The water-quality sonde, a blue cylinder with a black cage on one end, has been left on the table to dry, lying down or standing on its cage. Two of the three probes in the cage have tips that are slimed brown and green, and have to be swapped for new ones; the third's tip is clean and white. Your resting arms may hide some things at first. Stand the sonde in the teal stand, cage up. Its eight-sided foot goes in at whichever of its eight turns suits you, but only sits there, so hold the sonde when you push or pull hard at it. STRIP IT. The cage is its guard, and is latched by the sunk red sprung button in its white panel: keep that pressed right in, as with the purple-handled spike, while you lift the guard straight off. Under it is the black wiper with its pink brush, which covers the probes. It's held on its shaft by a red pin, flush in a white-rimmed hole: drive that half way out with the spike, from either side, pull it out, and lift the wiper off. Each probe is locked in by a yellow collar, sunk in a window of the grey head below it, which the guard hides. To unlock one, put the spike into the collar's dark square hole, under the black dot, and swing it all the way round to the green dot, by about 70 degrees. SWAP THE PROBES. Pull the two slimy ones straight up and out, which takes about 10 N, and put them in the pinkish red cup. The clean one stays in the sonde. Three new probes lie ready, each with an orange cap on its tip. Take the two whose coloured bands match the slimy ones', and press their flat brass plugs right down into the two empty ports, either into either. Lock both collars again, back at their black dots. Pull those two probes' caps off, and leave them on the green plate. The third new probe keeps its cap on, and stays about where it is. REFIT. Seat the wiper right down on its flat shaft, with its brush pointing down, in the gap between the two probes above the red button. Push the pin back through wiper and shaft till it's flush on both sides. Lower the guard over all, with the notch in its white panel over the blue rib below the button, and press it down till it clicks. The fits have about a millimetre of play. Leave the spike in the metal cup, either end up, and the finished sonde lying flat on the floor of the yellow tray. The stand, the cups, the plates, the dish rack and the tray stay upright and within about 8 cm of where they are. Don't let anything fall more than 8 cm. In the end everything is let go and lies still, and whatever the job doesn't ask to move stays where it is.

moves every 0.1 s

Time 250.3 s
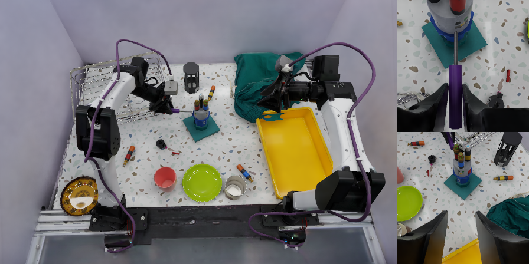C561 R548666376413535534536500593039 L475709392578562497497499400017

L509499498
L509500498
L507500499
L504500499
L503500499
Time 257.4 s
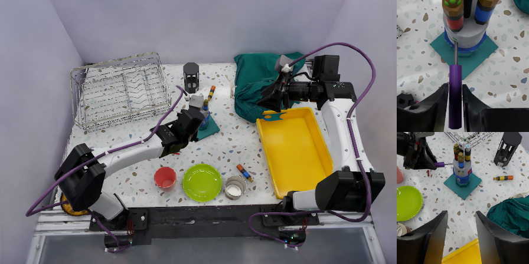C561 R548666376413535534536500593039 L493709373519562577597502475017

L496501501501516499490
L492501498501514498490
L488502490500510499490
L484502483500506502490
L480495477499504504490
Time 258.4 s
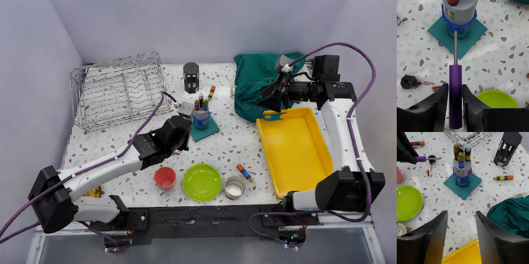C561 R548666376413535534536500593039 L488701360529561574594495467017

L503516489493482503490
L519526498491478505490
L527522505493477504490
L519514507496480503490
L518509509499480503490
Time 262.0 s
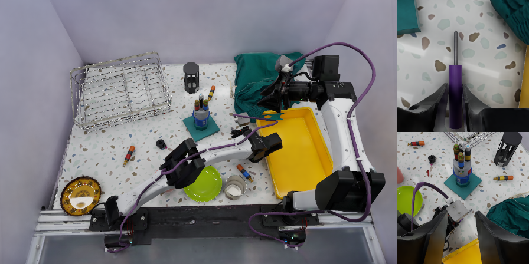C561 R548666376413535534536500593039 L539737373479562575595494531017

L483500508501501509490
L488497507501501507490
L491498503501501505490
L496497500
L498497498
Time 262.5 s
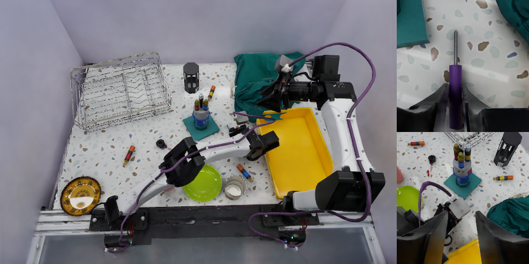C561 R548666376413535534536500593039 L536738376476560576595500531017

L499498497
L500498497
L500498497
L501498498
L501498498
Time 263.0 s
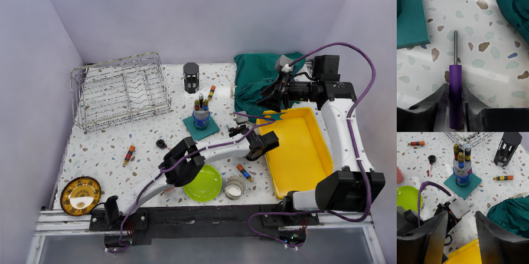C561 R548666376413535534536500593039 L535738376476559577595500531017

L501498498
L501498498
L501498498
L501498499
L501498499
L501498499
L501498499
L501498499
L501498500
L502498500
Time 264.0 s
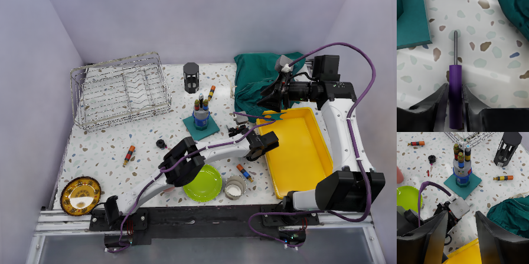C561 R548666376413535534536500593039 L535738375475560576595501530017

L502498500
L502498500
L502498501500500499523
L502498501500499499523
L502498501500499499521
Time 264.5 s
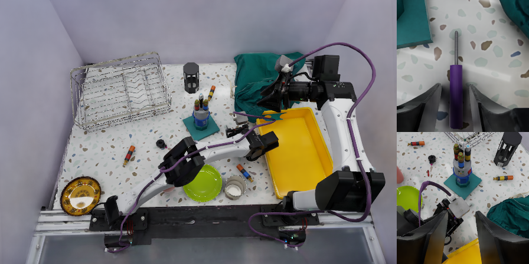C561 R548666376413535534536500593039 L535738375475560576595502530038

L503498501
L504499502
L503500502
L502502501
R489506508501499498493 L503489503503500498500
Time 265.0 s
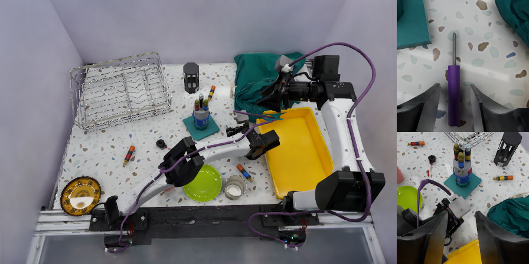C561 R548666376413535534536500593038 L536736375476560576595500530039

R479513517502498496493 L504475505505501497500
R474517523503498495495 L505465507507502496500
R468525523501497494500 L493462505514505496500
R468529522500497494500 L481462502521507496500
R477522517501498495500 L480471502520506498500
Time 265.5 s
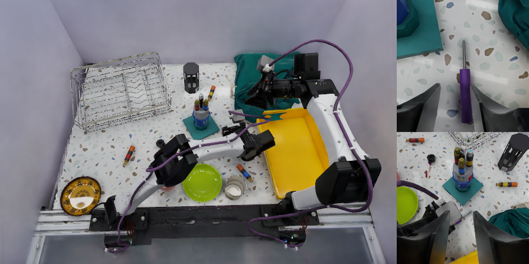C561 R537672381412539528530498595033 L529730374478555580596498527039

R476522516501498495500 L484475501521507497500
R476522516501497495500 L485482499522508497500
R472522515501496495500 L471492493520508502500
R469525515500495495500 L468488492519508503500
R469521516501496495500 L472481495520508501500
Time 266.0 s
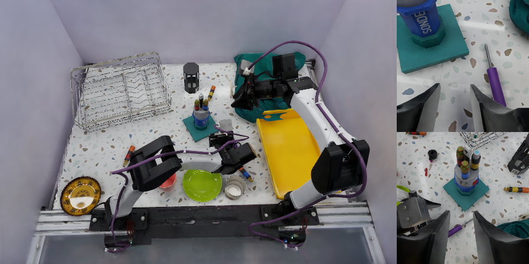C561 R527681384413544521523500597033 L518728370486540590599498516039

R468517517502496495500 L468481494519508502500
R465516519503495495500 L467486495515510504500
R463515521503494495500 L470489496511512505500
R467513519504495496500 L477491499508512505500
R472510516503496497500 L483494500501514503540
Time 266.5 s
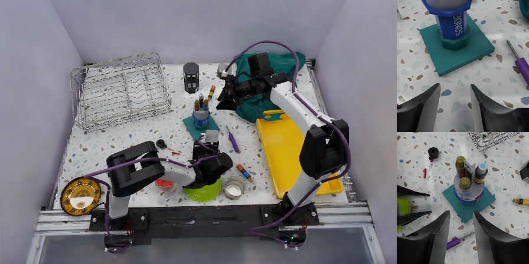C561 R515691388414550512515503599033 L504727366496529596600506502044

R477507512504496497500 L487499501494517503540
R484499510504498499500 L488500502488519501535
R489496507505498499500 L490502502485521500507
R494495504504499500500 L496499503485525498500
R495494505504499500500 L498500502486528499500
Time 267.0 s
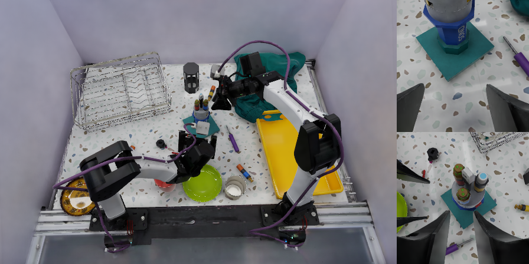C561 R511693389415551509513503599033 L500723369515540590598502483083

R495494505504499500500 L499499503488531498500
R495494505504499500500 L502497503491532497500
R495496503504499499500 L504494504494533496500
R497499502503499499500 L506492505497534495500
R498501502 L507490506501534494500
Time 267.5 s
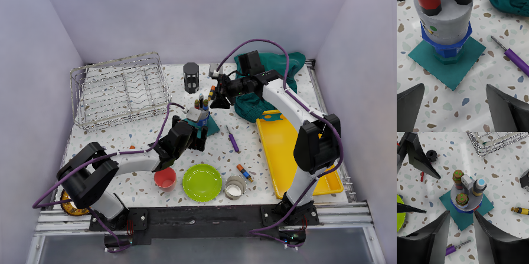C561 R510691390415551510512501599033 L497719375542546578590493456083

R500501502 L507487507504534493500
R501500502 L509483507508534492500
L510479508511534491500
L511476510514533490500
L512475511516533490500
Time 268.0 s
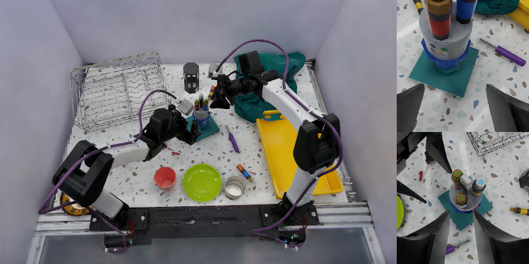C561 R510692390415551510512500599033 L494715380566540563572489432083

L512475513518531490500
L512475513519529490500
L511478509518524492500
L509482508515519493500
L507486507513514495500
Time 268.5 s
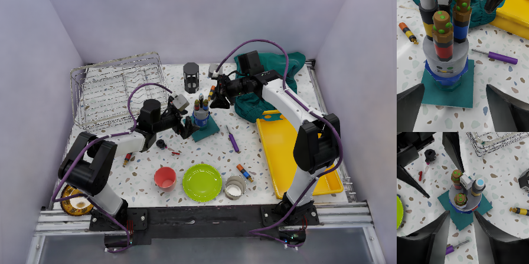C561 R510692391415551510512499599033 L495710384582528550554493416083

L504489509511510496500
L501492510510508497500
L500493511509507497500
L500494511509506497500
L501495509508506497500
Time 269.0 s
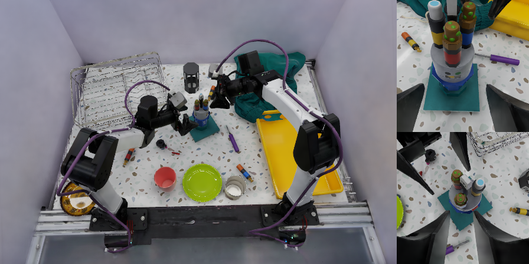C561 R510692391415551510512499599033 L494709387585525547550495413083

L502495506507505498500
L502495505507505498500
L502495504507504498500
L502496504506504498500
L502497503506504498500
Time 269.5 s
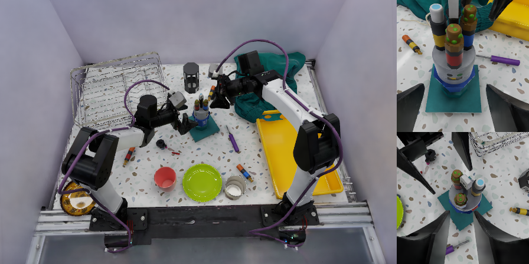C561 R510692391415551510512499599033 L494709388586523546548496413083

L502497503506504499500
L502497503505503499500
L502496502504502499500
L501495502503501499500
L500497501
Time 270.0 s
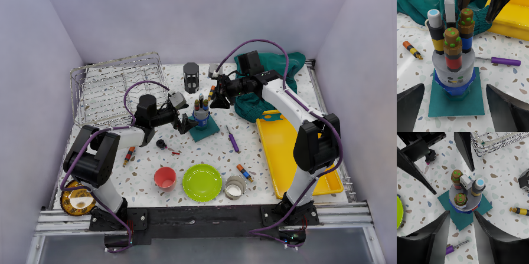C561 R510692391415551510512499599033 L495708388587520545546500411083

hold
hold
hold
hold
hold
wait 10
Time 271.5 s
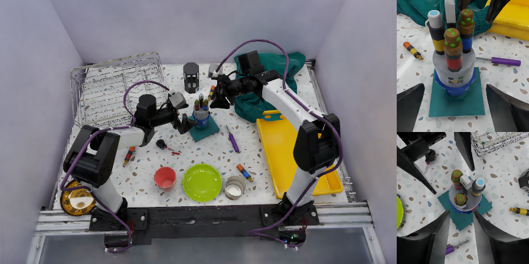C561 R510692391415551510512499599033 L495708388587520545545500411083

hold
hold
R492502503500501501500 L506501505
R485505505501502501500 L512501509500498500500
R486505506 L512501509
R483511503 L515504508
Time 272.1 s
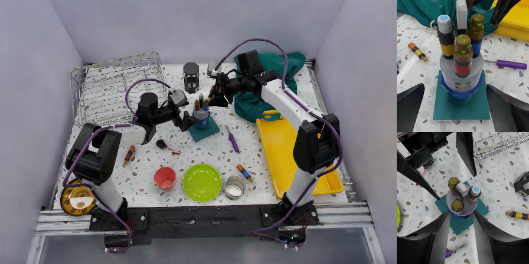C561 R507690392414549512512497599033 L496708392586521547548501412083

R484516500 L517504504
R486520500497501498500 L518503505
R489522499496501497500 L514502503
R494522498495501497500 L512501502
R497520498496501497500 L512500501
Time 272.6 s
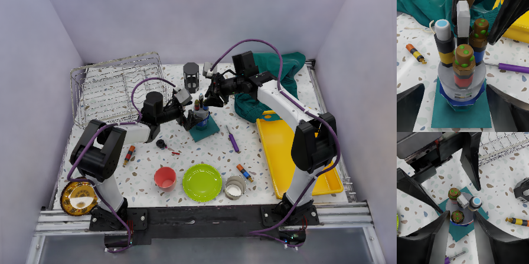C561 R504690392413548513512496599033 L499709393585522547548500413083

R497518497496500497500 L515500501500502499500
R497518496496500497500 L516500501
R498518496496500497500 L516500502
R498517496496500497500 L512501500
R499515496496500497500 L509501499
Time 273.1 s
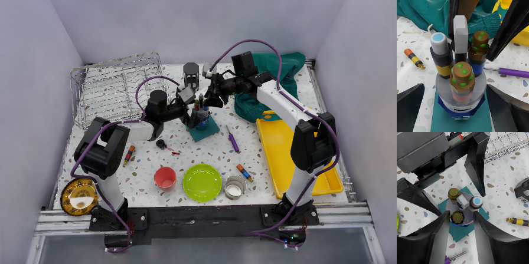C561 R504691392413548512512496599033 L502709395586521547548501412083

R499515496496500497500 L507501498
R499515496496500497500 L506501498
R499514496497500497500 L506501498
R499510495497500498500 L506501498
R500504496 L504500498
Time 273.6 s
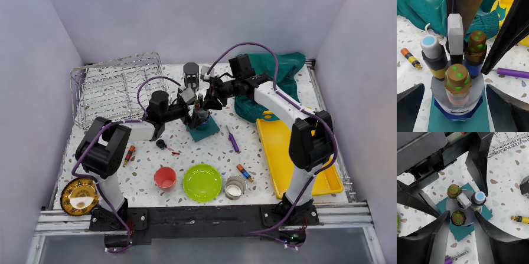C561 R503696392415552511512499599033 L504710394586522546547499412083

R500498497 L502498500
R501497499 L501497501
R501497499 L500497501
R501497500 L500497501
R501497500
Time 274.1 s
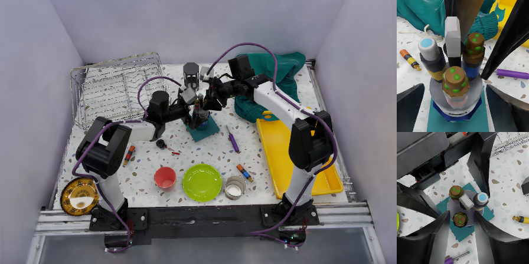C561 R503696391415552511512499599033 L504710394586521546547500412083

R501497500
R501497500
R501497500
R501497500
R501497500
R501497500
R501497500
R501497500
R501497500
R501497500
R500497500
R500497500
R500497500
R500497500
R500498500
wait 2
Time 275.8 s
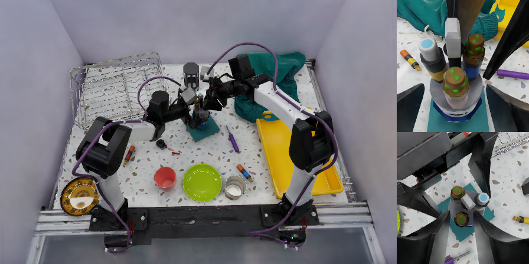C561 R503695391415551511512499599033 L504710394586521546547500412083

hold
hold
R500500500500500500468 L500500500501501500460
R500500500500500500468 L500500500501501500460
R500500500500500500478 L500500500500501500460
R500500500500500500482 L500500501501500500460
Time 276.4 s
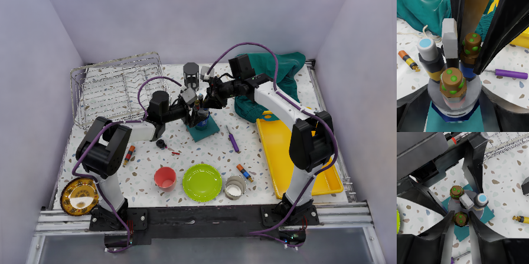C561 R503695391415551511512499599019 L504710394587521545546499411060

R500500500500500500482 L500500501501500500460
R500500500500500500482 L500500501501500500460
R499494500501499501490 L498507499498500501490
R499487500502499502490 L497514496495499503490
R498481500503498503490 L496519494493499504490
R497474500504498504490 L495524492492499504490
R496468501505498505490 L495523493492499504490
R495462501506497505490 L495522493492499504490
R495455501507497506490 L496522493492499504490
R494449503509497507490 L496522493492499504490
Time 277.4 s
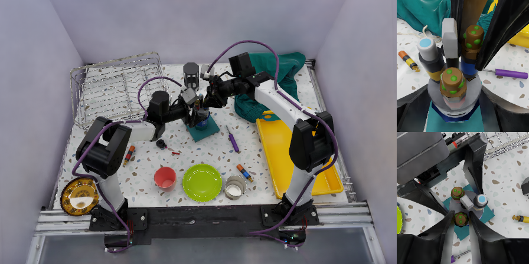C561 R503692391415551511512500599019 L504710394587521545546500411060

R494456503509497507490 L496522493492499504490
R493464503509497507490 L495522493492499504490
R497476500505497504490 L496516495495500503490
R500486498502498501490 L498510497497500501490
R501489497500499500490 L499506498498500501490
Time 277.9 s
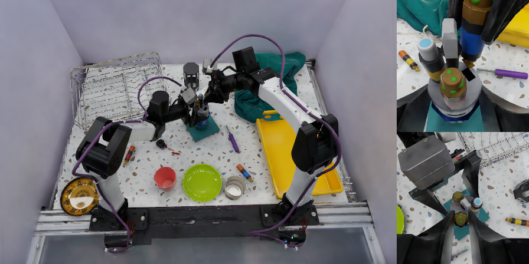C561 R504686391413549512512497599019 L504710394587521545546500411060

R502491497500499499490 L500502499500500500490
R503492497499499499490 L501500500501500499490
R503493497 L501497501
R503492499501499499490 L501496501502501499490
R503490500 L500498501
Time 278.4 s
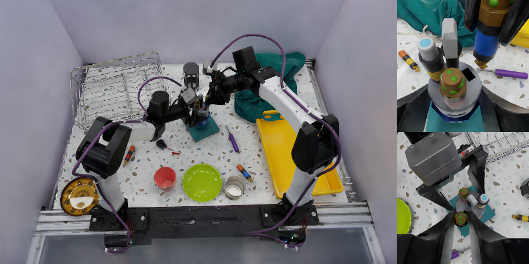C561 R505686389414551509512502599019 L504710394587521545546500411060

R505487502502500499490 L501499500501500500490
R504486503503500500490 L501499500
R504487504504500500490
R502490504504500500490
R501491504504500500490
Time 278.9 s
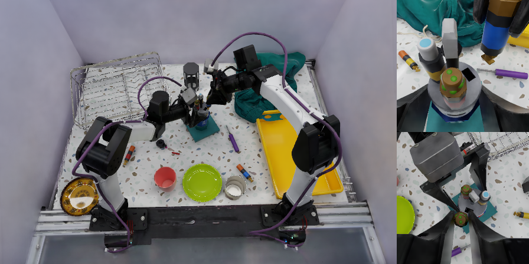C561 R506685388415552508512503599019 L504710394587521545546500411060

R500491505504500500490
R500491506505500500490
R500491506505500500490
R501495504503500500490
R501498503
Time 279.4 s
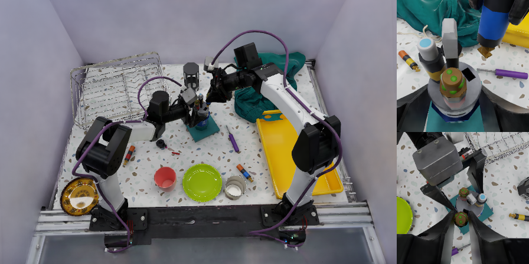C561 R506683389414551509511500599019 L504710394587521545546500411060

R501500502
R501501502
hold
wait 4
L500499501500500500527
L500499500500500500527
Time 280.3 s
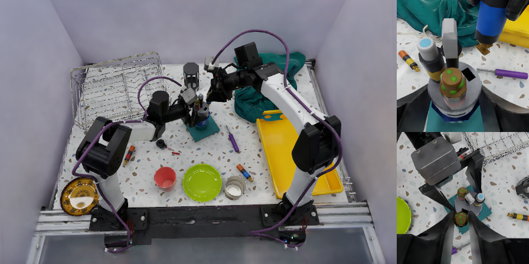C561 R506682389415551510511499599019 L504710394587521545546500411071

L500499500500500500526
hold
hold
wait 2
R496504491496505495490 L493498494499501499500
R492506482491511491490 L486496489499502499500
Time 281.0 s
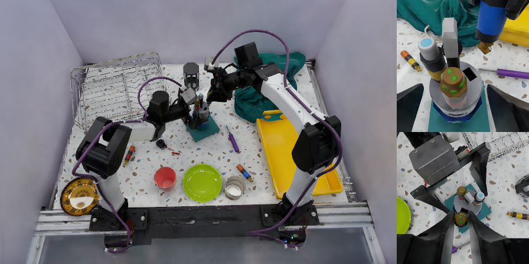C561 R506683390416553512514500599019 L504710394587521545546501411086

R488508471487515486490 L479495482498504499500
R482506460485517485490 L472490478499504499500
R479503455485516485490 L469486476499505499500
R479500457487516485490 L468488473498506500500
R481498462489516487490 L470494472497507501500
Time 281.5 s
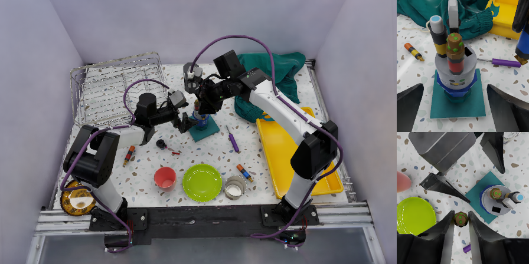C561 R499684376429569514528509596019 L494706389587520544545500411086

R480500463490516488490 L468497470494509502500
R478503463490516488490 L467497468492511502500
R479504467491515489490 L470497468492512502500
R476506468494515490490 L474488472491515501500
R474514469495516491490 L480480475491518501500
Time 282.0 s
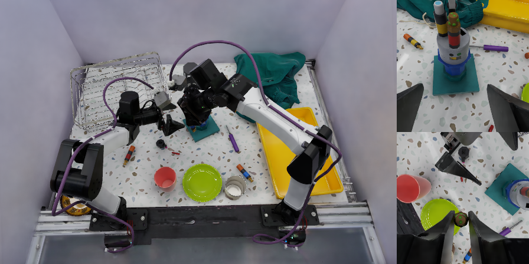C561 R490681363438576518539511591019 L483703383590523538540498408086

R475519471496516491490 L484473480491519500500
R473520469498516492490 L485463485494518499500
R473519470501517493490 L485463483494518499500
R473519471502517494490 L485464483493517498500
R474520470502516494490 L486466489493515498500
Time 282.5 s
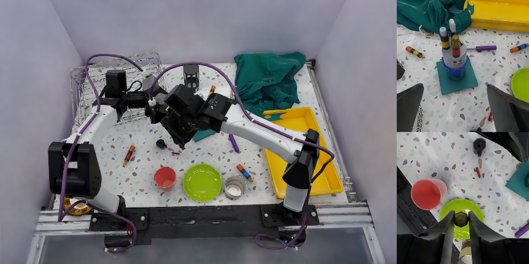C561 R481685349448582524551508585019 L476688384594525524524500403086

R475522471502515494490 L487470492493513498500
R477522473502514494490 L489472494493511497500
R485517481502512495490 L492480489493509497500
R487514483502509496490 L496489488494506496500
R488512486502507497490 L499496487494504496500
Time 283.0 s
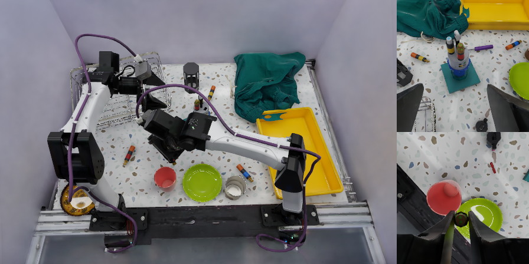C561 R473691337455584530561504580019 L472677388595527515515502401086

R486511486502505497490 L500497492495502496500
R486513484502503497490 L500496496496502496500
R489513486501503496490 L500496497496501496500
R492512488501503496490 L500495498497501496500
R492510490501503497490 L500495498497501496500
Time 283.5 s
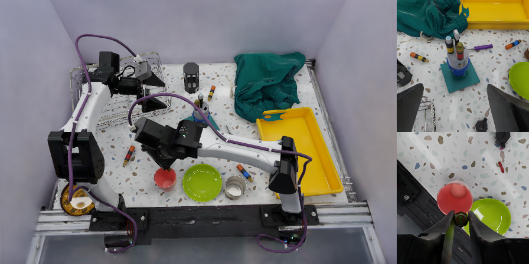C561 R469693333457585531562502579019 L472678388595527515515502401086

R493510491502502497490 L500494499497501496500
R494511490502502497490 L500495499497501496500
R493511490502502497490 L500495500497500496500
R494510492502502497490 L500494499497500496500
R495509494501502498490 L500495498496500496500
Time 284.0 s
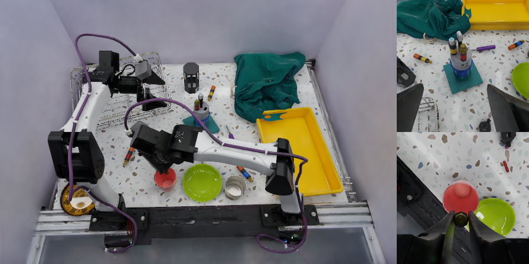C561 R467693330458585531561501579019 L472677389595526516515504401086

R497509496501502498490 L500496496496501496500
R499508497 L500497495495501497500
R499508498 L500498494495501497500
R499508498 L500498494495501497500
R499508498 L500498495496501497500
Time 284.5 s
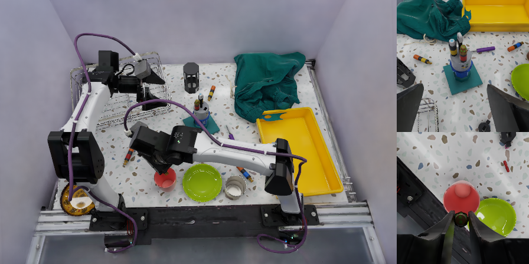C561 R467694330459585532562501578019 L472676389596525516515503401086

R499507498 L500499496496501498500
R500505499 L500499497
R500503500
hold
hold
